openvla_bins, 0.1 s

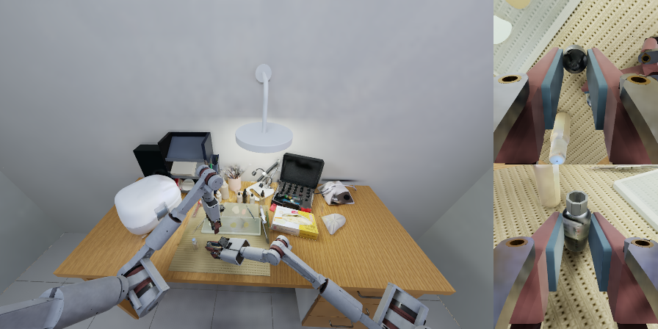R -157 353 728, -76 19 62, 46 -51 72, 17. L -139 284 740, 1 82 57, 60 45 -66, 16. Base. Camera 734, -1 -82 -57

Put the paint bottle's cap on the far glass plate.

128 128 128 128 128 128 35 135 122 141 128 141 137 34 128 128 128
